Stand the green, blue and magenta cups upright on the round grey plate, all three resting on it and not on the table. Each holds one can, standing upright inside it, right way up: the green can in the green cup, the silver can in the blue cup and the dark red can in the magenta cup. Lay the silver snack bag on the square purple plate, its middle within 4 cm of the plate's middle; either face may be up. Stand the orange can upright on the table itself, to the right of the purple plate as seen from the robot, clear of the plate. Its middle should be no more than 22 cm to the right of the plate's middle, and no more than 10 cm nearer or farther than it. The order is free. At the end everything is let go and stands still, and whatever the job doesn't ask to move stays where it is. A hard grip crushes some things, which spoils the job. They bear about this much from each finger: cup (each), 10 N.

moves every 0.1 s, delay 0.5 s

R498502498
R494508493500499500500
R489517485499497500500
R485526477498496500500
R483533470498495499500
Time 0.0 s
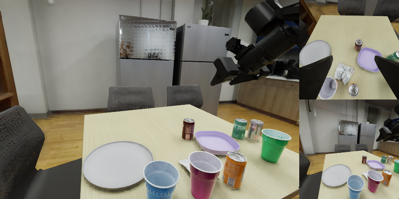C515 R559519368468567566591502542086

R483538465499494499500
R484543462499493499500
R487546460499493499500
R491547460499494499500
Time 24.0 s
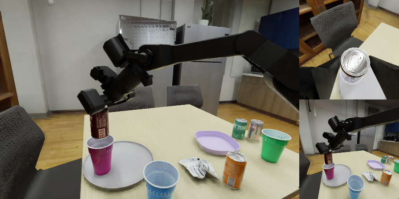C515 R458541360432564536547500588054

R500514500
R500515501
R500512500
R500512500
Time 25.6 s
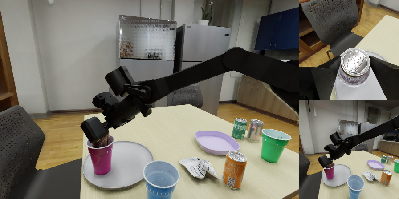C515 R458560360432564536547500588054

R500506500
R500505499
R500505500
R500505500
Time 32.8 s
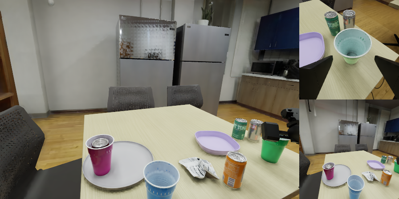C515 R626572371524564573595501468086

R503507507
R502506506
R502506506
R502505506
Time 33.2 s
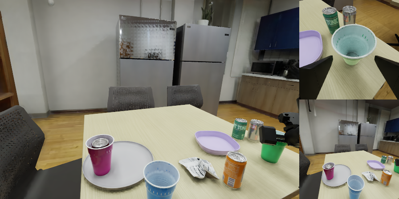C515 R626576372524564573595501468086

R502504504
R501503504
R501503504
R501503504
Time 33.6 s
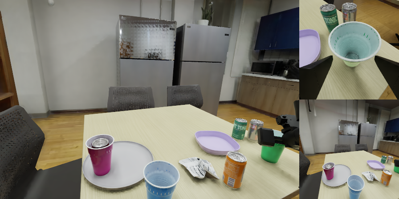C515 R627579375524564573595501468086

R502503504
R501503504
R501502504
R502503503
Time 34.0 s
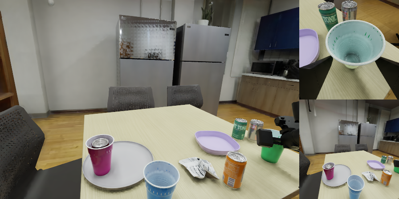C515 R627580376524564573595501468086

R502503503
R501502504
R501502504
R501503504
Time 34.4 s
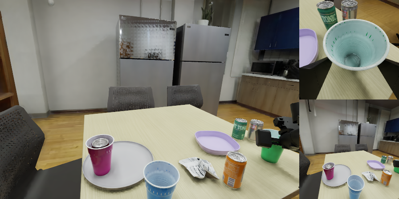C515 R628582378524564573595501468086

R502503504
R501502503
hold
hold
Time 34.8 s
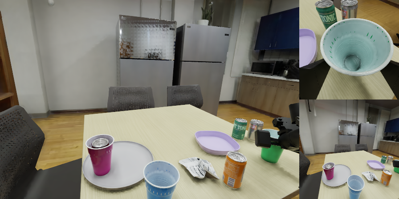C515 R628583379524564573595501468086

hold
hold
R500500500499500499487
R500500501500500499487
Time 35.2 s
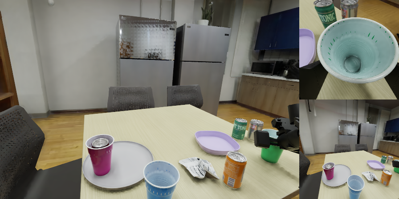C515 R629584380524564573595501468086

R501500500
hold
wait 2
R499489500
R499478500
